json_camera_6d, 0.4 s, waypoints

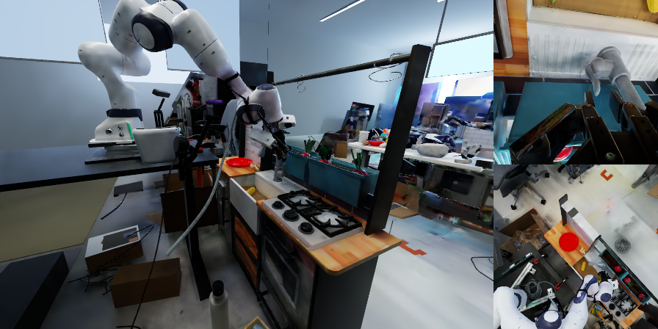R 166 -31 917, 29 74 61, -59 -37 72, 26. Camera 488, 0 -96 -29
{"arm": {"position": [0.166, -0.031, 0.917], "rotation": [-0.758, 0.565, -0.325, -0.586, -0.373, 0.719], "gripper": 0.026}}

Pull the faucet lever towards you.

{"arm": {"position": [0.182, 0.006, 0.949], "rotation": [-0.758, 0.565, -0.326, -0.586, -0.371, 0.721], "gripper": 0.026}}
